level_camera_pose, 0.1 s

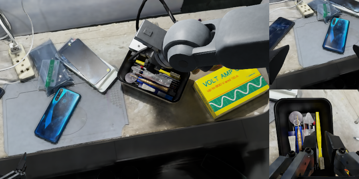R 38 847 393, -21 92 33, 46 -20 86, 16. L -311 808 132, 6 58 81, 100 1 -9, 98. Camera 956, 0 94 34, 100 0 0
R510712348479592533546480586016 L422702283506558581600501491098

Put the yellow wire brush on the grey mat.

R508713350479592534544478587016
